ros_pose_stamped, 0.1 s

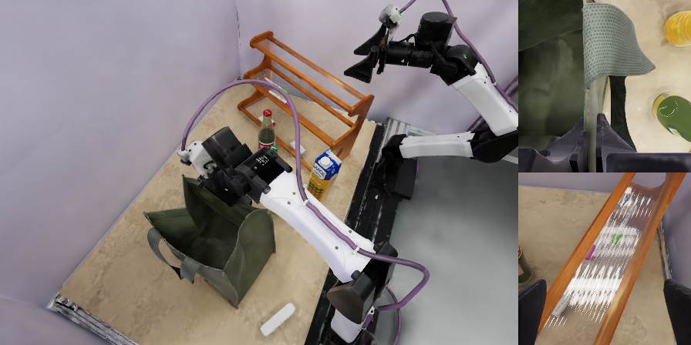R 244 -328 398, 99 -2 -17, 0 -99 11, 90. L 406 172 274, 58 -10 -81, -5 -100 9, 4. Camera 177 438 874, 25 -50 -83, -90 -44 0
right_pose: {position: {x: 0.2436, y: -0.3281, z: 0.3979}, orientation: {x: 0.764, y: 0.035, z: 0.643, w: 0.042}}
right_gripper: {position: 0.0904}
left_pose: {position: {x: 0.4056, y: 0.1720, z: 0.2742}, orientation: {x: 0.950, y: -0.010, z: 0.307, w: 0.048}}
left_gripper: {position: 0.0044}

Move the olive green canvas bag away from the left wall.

right_pose: {position: {x: 0.2436, y: -0.3280, z: 0.3979}, orientation: {x: 0.763, y: 0.034, z: 0.644, w: 0.042}}
left_pose: {position: {x: 0.4071, y: 0.1678, z: 0.2722}, orientation: {x: 0.944, y: -0.010, z: 0.324, w: 0.052}}
left_gripper: {position: 0.0000}
